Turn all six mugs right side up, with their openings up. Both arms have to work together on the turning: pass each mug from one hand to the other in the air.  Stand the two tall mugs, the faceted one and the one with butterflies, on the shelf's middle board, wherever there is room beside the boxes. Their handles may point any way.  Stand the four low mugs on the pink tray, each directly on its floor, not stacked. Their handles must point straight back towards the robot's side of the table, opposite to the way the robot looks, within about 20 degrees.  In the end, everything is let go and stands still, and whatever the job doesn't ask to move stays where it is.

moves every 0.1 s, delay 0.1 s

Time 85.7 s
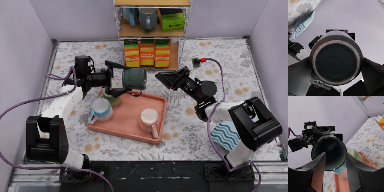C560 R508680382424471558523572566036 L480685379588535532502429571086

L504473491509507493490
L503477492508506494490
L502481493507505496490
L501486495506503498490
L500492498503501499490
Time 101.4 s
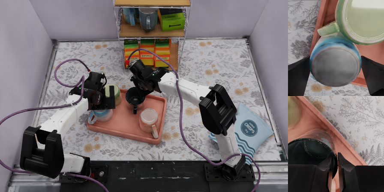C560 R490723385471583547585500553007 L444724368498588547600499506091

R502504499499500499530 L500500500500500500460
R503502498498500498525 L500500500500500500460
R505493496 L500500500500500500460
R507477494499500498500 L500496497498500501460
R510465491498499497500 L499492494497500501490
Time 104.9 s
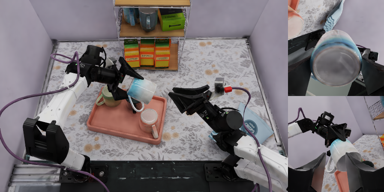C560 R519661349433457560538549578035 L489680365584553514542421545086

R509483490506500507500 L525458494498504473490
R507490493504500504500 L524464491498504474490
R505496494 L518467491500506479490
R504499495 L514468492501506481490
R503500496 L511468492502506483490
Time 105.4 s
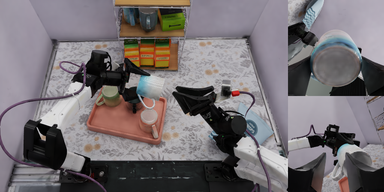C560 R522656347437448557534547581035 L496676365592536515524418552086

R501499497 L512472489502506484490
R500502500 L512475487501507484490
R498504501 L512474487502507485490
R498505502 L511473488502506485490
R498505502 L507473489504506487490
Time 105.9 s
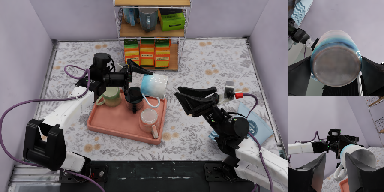C560 R523654346438445556533546582035 L500674364595527514515419557086

R498505501 L504475489505506489490
R498504501 L501476490506506491490
R499503501 L500477489506506492490
L500479489506507493490
L500480489506507493490
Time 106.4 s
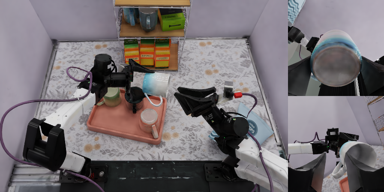C560 R523655346438446557534547582035 L502673364596522514510419558086

L500482490506506494490
L500487493505504496490
L500492496503503498490
L500498499
L501502501
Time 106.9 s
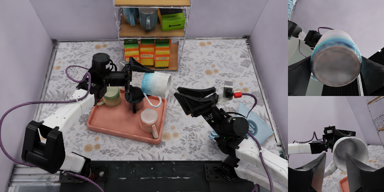C560 R523655346437447557534547581035 L502667361598516509509416553086

L501502503
L501502503
L501502503
L501502503
L501502503
L501502503
L501502503
L500502503
R486498505502501501500 L500502503
R475497509503502501500 L501501503
R474495509503502502500 L500500503
R480487507504502504500 L500499502
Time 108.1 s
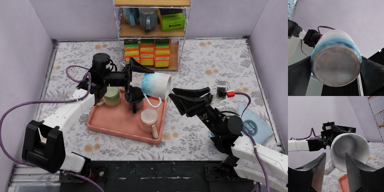C560 R516661348434452557535548581035 L502668361598517509509416554086

R490474503506503508500 L500498501
R491470501507502509500 L500498499
R490476501505501507500
R492480501504501506500
R494480500504500506500
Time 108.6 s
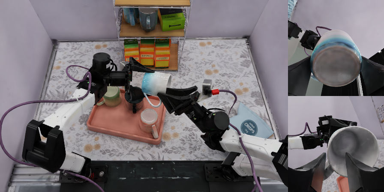C560 R509663351434453558537547580035 L502668362598517509509416554086

R494480500504500506500
R494481500503500505500
R494481499503500505500
R493483498503499505500
R494484498503499504500
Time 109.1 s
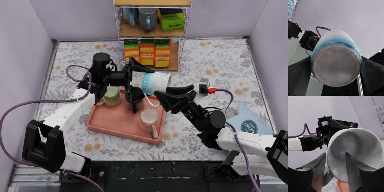C560 R506662352435452559537547580035 L502668362598517509509416553086

R496485498503499504500
R497486496502498504500
R498487496502498504500
R498487496502498503500
R498487496502498503500
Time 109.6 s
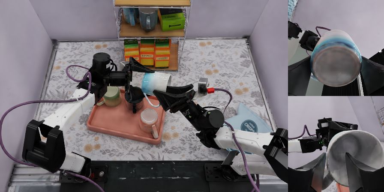C560 R506662353435451559537547580035 L502668362598517509509416553086

R498487496502498503500
R499490497501499503500
R500495498
R501497499
R502498500
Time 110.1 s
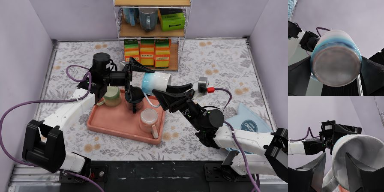C560 R505659352436449557535547581035 L502668362598517509509416554086

R501498500
R501498500
hold
hold
hold
R501500500500500500464
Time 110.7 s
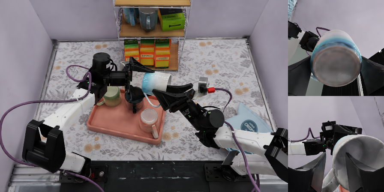C560 R505659352436448557534547581035 L502668362598517509509416553086

R500500500500500500464
R500500499500499500478
R500503501499500499492 L499500502
R500503501499500499492 L500500502
R500503501499500499492 L500500502
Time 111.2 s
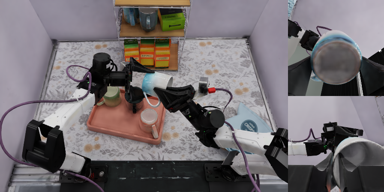C560 R505658351436447556534546582009 L502668361598517508510416554086

R500503501 L500500502
R500503501
R500503501
R500503501
R500503501 L499500502
R499503501
R499503501
R499503501
R499503501
R499503501
R499503500
R499502500
R499502500
R500502501
R500502501 L500500500501499500514
R500502501 L499500500501500500505
R499502500 L488502502501501499505
R499500498 L477504502
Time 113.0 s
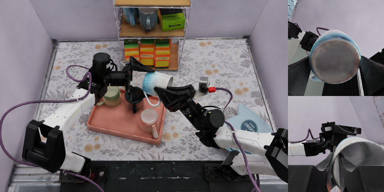C560 R505658352437448557535547581009 L502668362598517510509415552090

R499500498 L464504507498500499500
R499498497 L455505513497498500500
R500496497 L456506513496497501500
R495503497502500495493 L458507512494496501500
R492503498502500492493 L461506509492497500500
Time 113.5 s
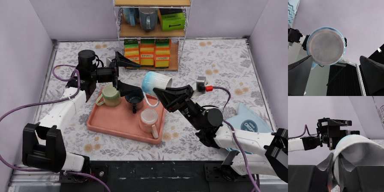C560 R504662353434454560537550579007 L489667368597514518504412547091

R491502498502500491493 L464505506490497500500
R488501499501501489493 L463503508490495499500
R487494499502501488493 L462501509490493499500
R487485499504501490493 L465501508489493498500
R487479501504501491493 L464500509489492497500
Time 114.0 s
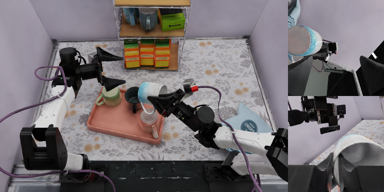C560 R498676353424476561546547575007 L473665376594515532498411546091

R487479503504502490493 L464499510489492497500
R487479503504502491493 L466500509489493497500
R486480504504502490493 L464499511489492496500
R485483505503502490493 L464501512489491496500
R486484507503503490493 L466504512488492495500
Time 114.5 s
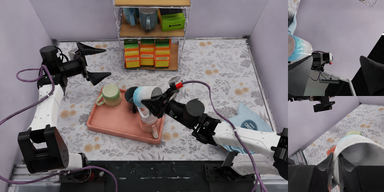C560 R492679351419495559552540575007 L459661382587514548491410543091

R482488508502503487493 L478507508488496495500
R480492508501503484493 L490510504487500494500
R476493508501503482493 L498514501486502494500
R476494508500502481493 L499515501486503494500
R476496509500502480493 L499515501486503494500
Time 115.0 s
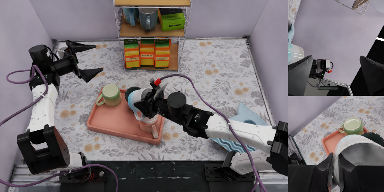C560 R484685351419520556559531574007 L452659385583514554488409541091

R477498510499503479493 L499515501486503494500
R478500510499503479493 L499513500487502494500
R478501509499502478493 L499509498490502496500
R479502509499502477493 L500504496493501497500
R479503509500502477493 L500502497496501498500
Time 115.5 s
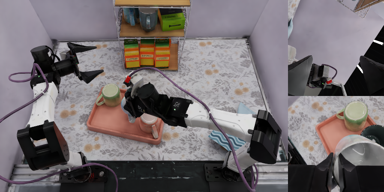C560 R473691351428549550565519574007 L451662385584515552485414549091

R479501509500502478493
R481500509501502480493
R487497509502502484493
R491494510503502489493
R494491510504502492493
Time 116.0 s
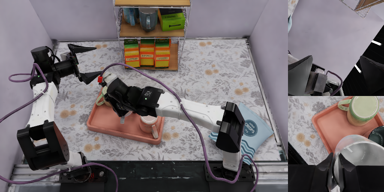C560 R463696351443569544567508574007 L452662385585516551484416552091

R493488511505502494493
R491486511506502497493
R491486510506501497493
R492487510506501498493
R491486511506501498493
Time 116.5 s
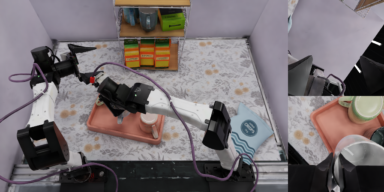C560 R460698351449575542567504575007 L451662385585516551484416552091

R491487511506501498493
R494486510506502499493
R497486510507502500493
R500486509507502501493
R500485510507502502493
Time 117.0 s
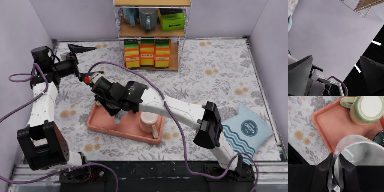C560 R457698352451577540566503575007 L451662385585516551484416552091

R498484511507502502493
R498484511508502502493
R498484510507502503493
R498488508506501502493
R498492505503501502493
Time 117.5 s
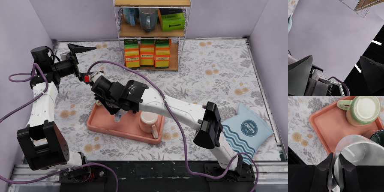C560 R458696353452576544567499574007 L451662385585515551485416551091

R497492503502500503493
R496493502501500503493
R497495501
R499496500
R499497500
